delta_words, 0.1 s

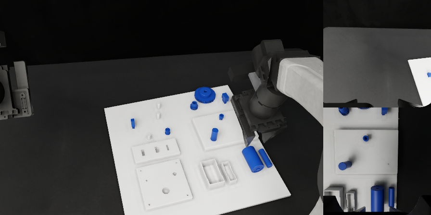R 220 620 456, -6 96 26, 97 -1 26, 43. L -304 488 433, -9 67 74, 99 -2 13, 74. Camera 706, 0 74 67, 100 0 0

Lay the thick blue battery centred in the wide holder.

R right 3 down 19 near 13 tipnear 4 open 1 L right 0
